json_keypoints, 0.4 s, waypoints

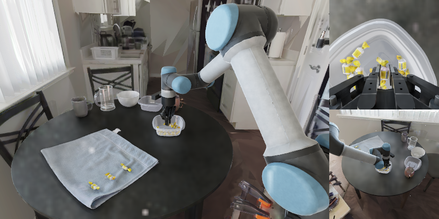R 664 -232 44, -1 0 -100, 0 -100 0, 14. Camera 143 575 551, 51 -76 -41, -83 -56 1
{"arm": {"points": [664.6, -232.9, 163.9, 663.8, -215.4, 44.0, 663.8, -249.3, 43.9]}}

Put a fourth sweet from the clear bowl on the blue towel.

{"arm": {"points": [665.6, -234.1, 206.5, 665.8, -224.3, 86.5, 665.8, -244.5, 86.5]}}
